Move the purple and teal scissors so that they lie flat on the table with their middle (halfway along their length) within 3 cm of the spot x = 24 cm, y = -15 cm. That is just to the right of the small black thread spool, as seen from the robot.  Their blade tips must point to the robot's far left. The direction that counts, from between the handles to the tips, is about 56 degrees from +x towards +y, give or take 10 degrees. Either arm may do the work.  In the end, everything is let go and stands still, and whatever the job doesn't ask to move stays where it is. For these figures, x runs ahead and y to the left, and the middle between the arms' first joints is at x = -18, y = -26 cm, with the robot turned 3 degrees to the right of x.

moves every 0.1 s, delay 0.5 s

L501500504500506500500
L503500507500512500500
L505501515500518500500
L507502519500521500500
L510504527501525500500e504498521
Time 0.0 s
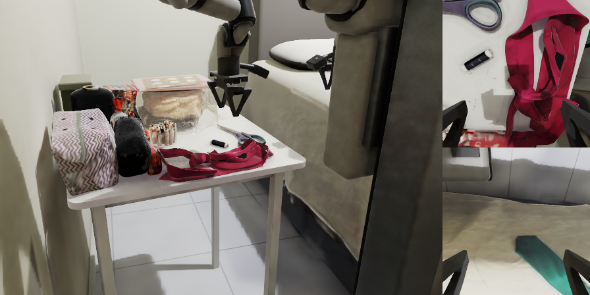C522 R587569535499600505463495593089e658483501 L504572497501600498539498408089e472485428

L512506531500528500500e504502527
L512510536501530501500
L513512538502531501500
L513519532501531500500
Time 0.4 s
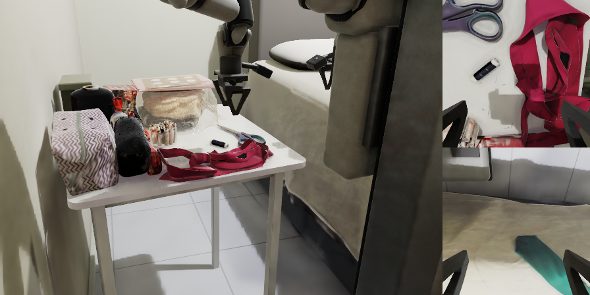C522 R587569535499600505463495593089e658483501 L506572501501600499521499402089e472485430

L513524527500531500500
L510525520499530500500
L509523517499529500500
L506519512500526500500
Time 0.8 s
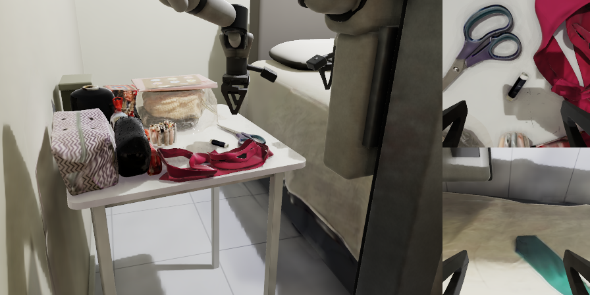C522 R587569535499600505463495593089e658483501 L510575513500600499480499402089e474487440

L505517509500523499500
L504512506500519499500
L502508506501516499500
L503504503501509499500
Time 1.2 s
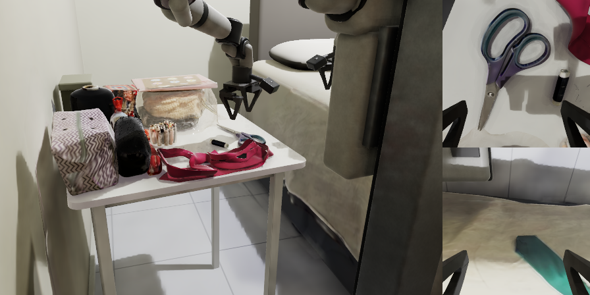C522 R587569535499600505463495593089e658483501 L514584524499600500440499420089e476494450

L501502502
hold
hold
hold
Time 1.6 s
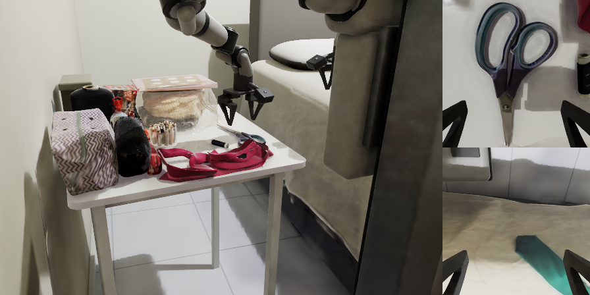C522 R587569535499600505463495593089e658483501 L515589526499600499419499442089e479499456

L499508506500499500475
L498515511500499500475
L499524509500500500487
L502526504
L503519500
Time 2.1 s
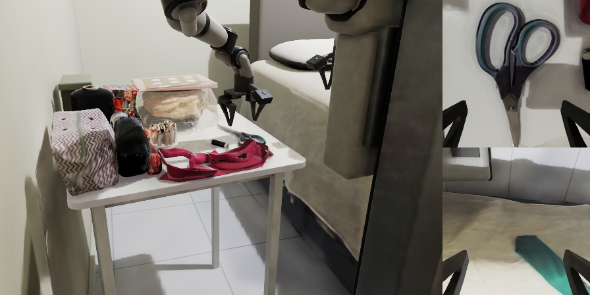C522 R587569535499600505463495593089e658483501 L516590527500600500416500446089e479500457

L503511500
L501508501
L500505501500500500460
L500503499500500500460
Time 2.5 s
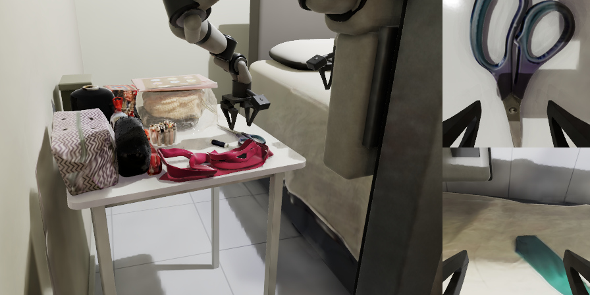C522 R587569535499600505463495593089e658483501 L514596530499600500416499445063e481504460

L501500500500500500460
L501500500500500500466
L500500499500500500467
L500500500500500500466
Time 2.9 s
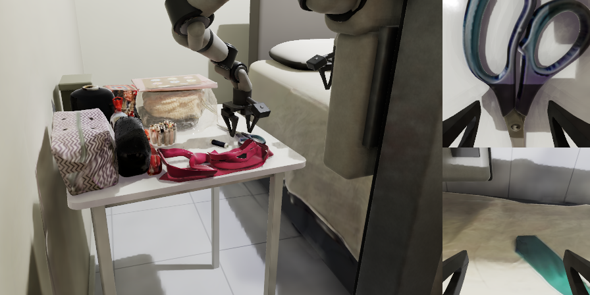C522 R587569535499600505463495593089e658483501 L515601531499600500416499445057e482507461

L502497498
L503493496
L505487494
L504482492
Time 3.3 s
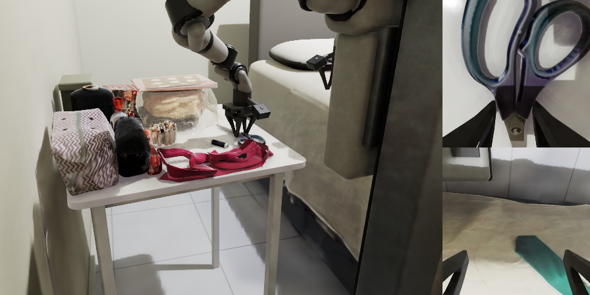C522 R587569535499600505463495593089e658483501 L515601531499600500416499445035e482507461

L501484493
L500487495
L499493497
L500497498
L500498499
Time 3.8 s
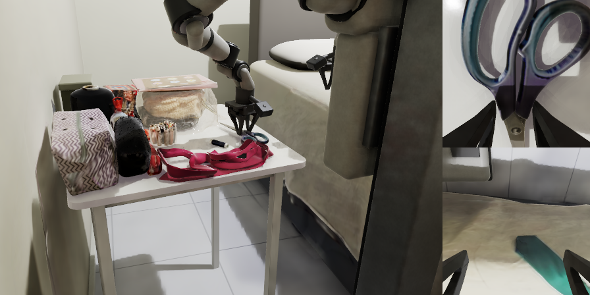C522 R587569535499600505463495593089e658483501 L517599529500600501416501446035e482506460

hold
hold
hold
hold
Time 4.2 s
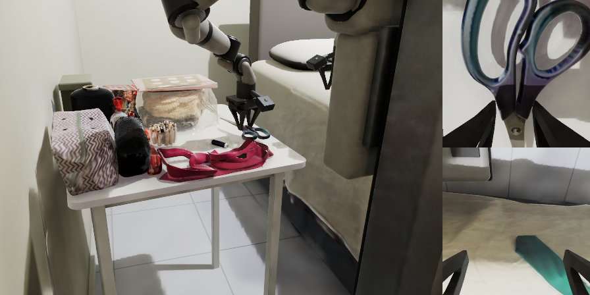C522 R587569535499600505463495593089e658483501 L518595528500600501416501446035e480503458

hold
hold
hold
L500500497500493500490
L499500495500486500490
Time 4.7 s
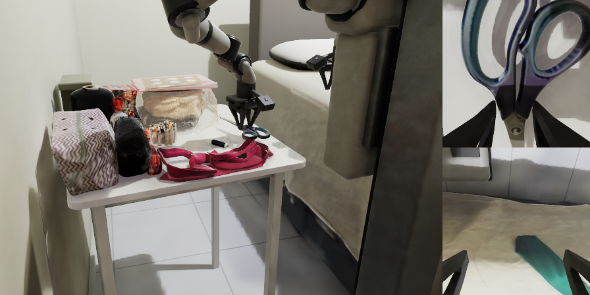C522 R587569535499600505463495593089e658483501 L518594528500600501416500446035e480503458

L498501491500479500490
L496502488499473500490
L492503487499470499490
L488504490499469499490
L482503496499471500490
L481503500500473499490
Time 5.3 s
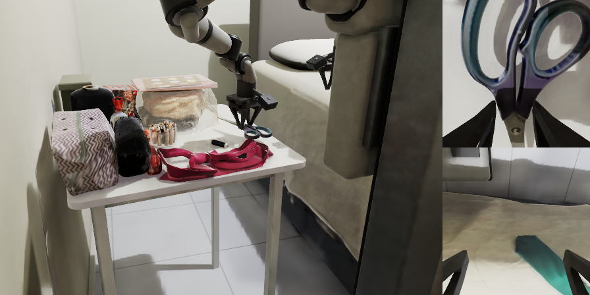C522 R587569535499600505463495593089e658483501 L517593527500600502424501435035e479502456

L484505503500479499490
L485507506500484500490
L492515504500492500490
L496521503501497500490
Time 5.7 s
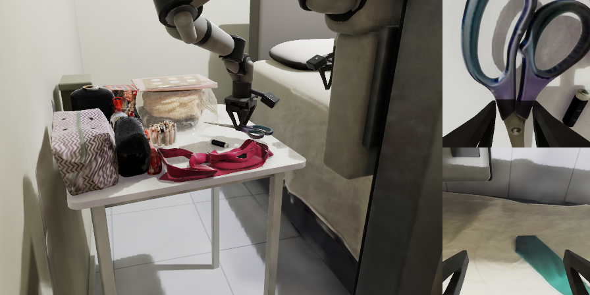C522 R587569535499600505463495593089e658483501 L513594524499600501458501409035e477502451

L501518502
L501511502
L499505503
L499503503
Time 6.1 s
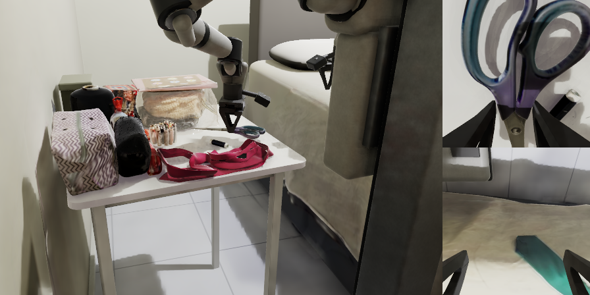C522 R587569535499600505463495593089e658483501 L507596524499600499483499401035e476504450

L499503503
L499503503
L499503503
L499503502
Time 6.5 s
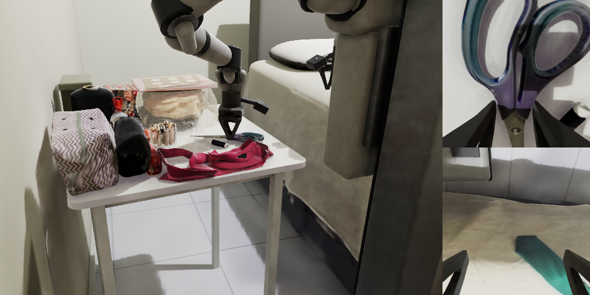C522 R587569535499600505463495593089e658483501 L507600524500600499486499401035e477507450

L500502501
hold
hold
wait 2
L499500501500500500515
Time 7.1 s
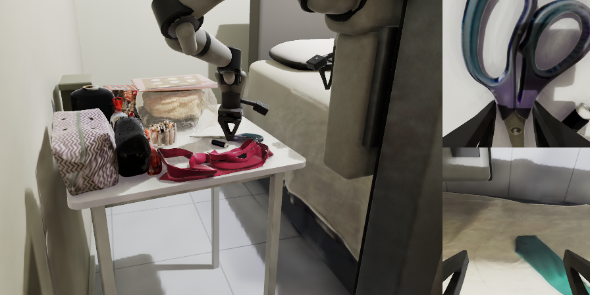C522 R587569535499600505463495593089e658483501 L507601524499600499486499401035e477507451

L499500501500500500515
L499500500500500500514
hold
hold
hold
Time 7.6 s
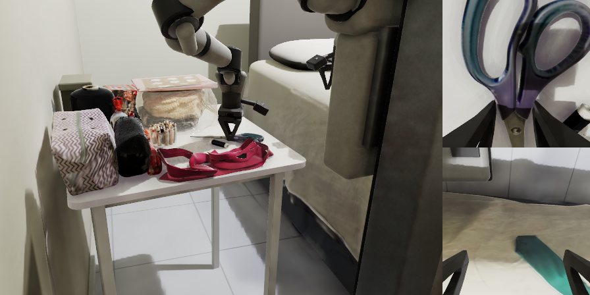C522 R587569535499600505463495593089e658483501 L507601524500600500485500401035e477507451

hold
L501492500
L502484500
L505468500
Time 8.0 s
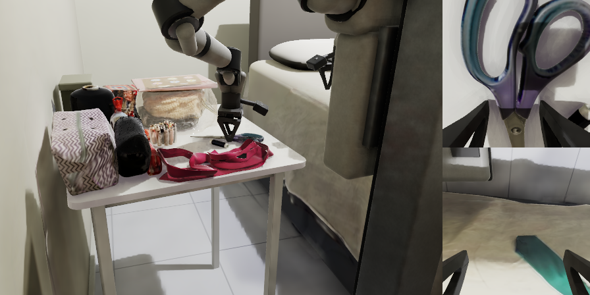C522 R587569535499600505463495593089e658483501 L507601525500600500485500401048e477507451

L506456499
L508457499500499500540
L511464497499499500540
L510476496499499500529
L508483497499499500509
L503492497
L500497497
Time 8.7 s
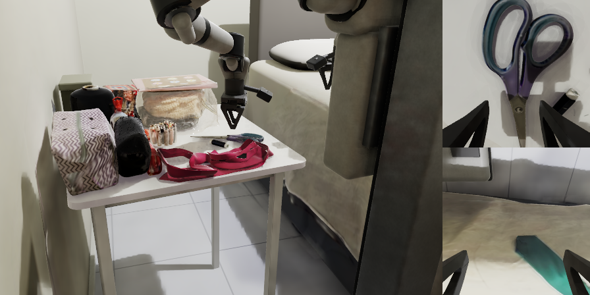C522 R587569535499600505463495593089e658483501 L510589525500600501483501401054e476502449

L500499496
L500499496
L500499497
L500499497
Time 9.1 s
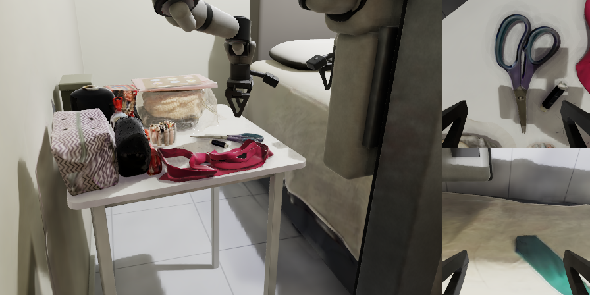C522 R587569535499600505463495593089e658483501 L513581525500600501483502401089e475497449

L500499498
L501500498
hold
hold
hold
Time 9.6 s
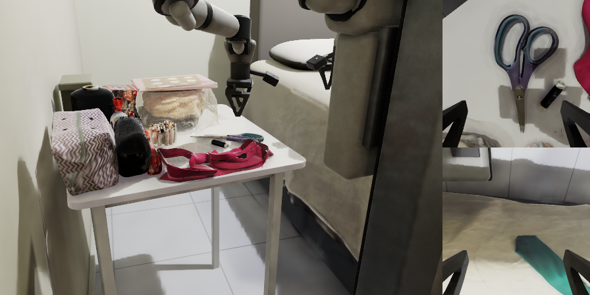C522 R587569535499600505463495593089e658483501 L513580525500600501484501401089e475496449

hold
hold
hold
hold
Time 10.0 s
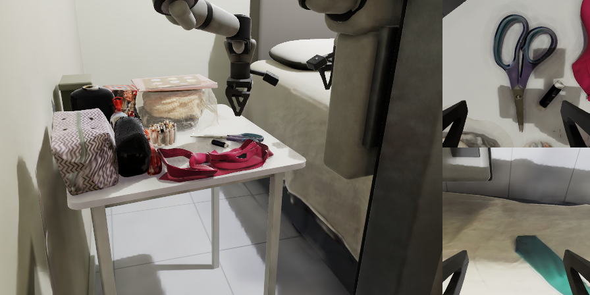C522 R587569535499600505463495593089e658483501 L513580525500600501485501401089e475496449

hold
hold
hold
hold
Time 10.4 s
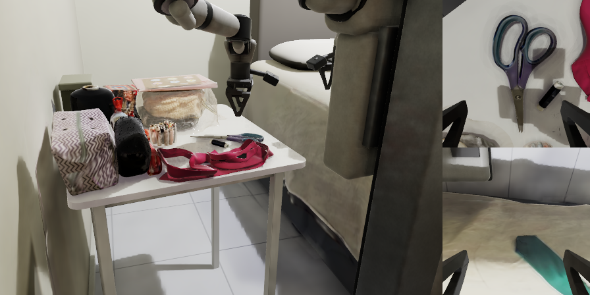C522 R587569535499600505463495593089e658483501 L513580525500600500485500401089e475496449

hold
hold
hold
hold
